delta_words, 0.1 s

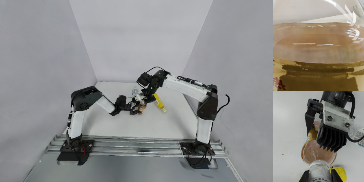R 68 463 416, -20 96 19, -38 -26 89, 28. L 44 588 442, 96 25 10, 5 21 -98, 54. Camera 676, 1 66 75, 100 -1 0

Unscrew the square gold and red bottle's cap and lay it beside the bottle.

R right 2 up 3 near 2 tipaway 7 ccw 34 tipright 7 close 28 L right 1 up 7 near 1 tipaway 1 tipright 1 close 42
